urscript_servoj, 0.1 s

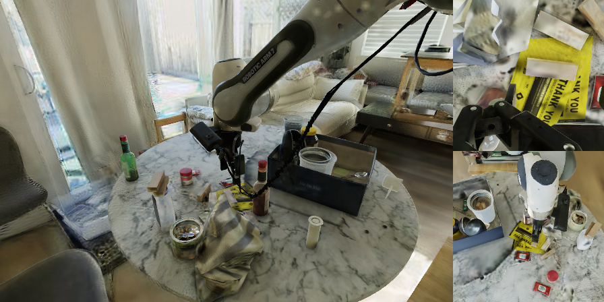R joints 5 31 5 -105 -3 136 115, 636 114 95, 0 1 -100, 97 -24 -1, 88. Camera 111 525 526, 71 -54 -46, -62 -79 -2
servoj([0.0858, 0.5359, 0.0952, -1.8341, -0.0594, 2.3663, 2.0053])
rq_move(0)

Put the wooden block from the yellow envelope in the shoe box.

servoj([0.0956, 0.5510, 0.0841, -1.8381, -0.0643, 2.3920, 2.0352])
